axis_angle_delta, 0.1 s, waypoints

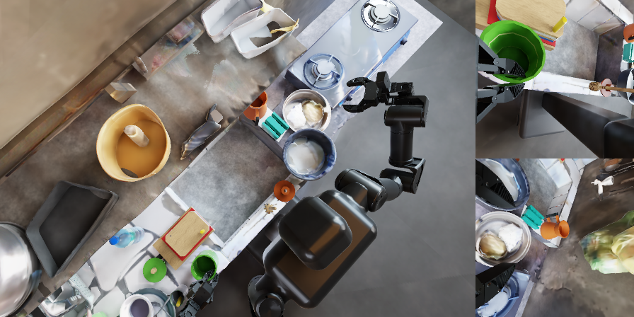R 263 -542 410, 70 40 -59, 48 -88 -2, 94. L 130 362 265, 5 -57 -82, -100 -10 0, 10. Camera 245 97 1472, 13 -13 -98, -71 -70 0

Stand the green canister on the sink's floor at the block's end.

right position: 1.7 3.3 -0.4; rotation: 0.54 0.42 -0.73 0.5
left position: -0.2 -2.0 2.0; rotation: 0.14 0.14 -0.98 0.2; gripper: 0.0
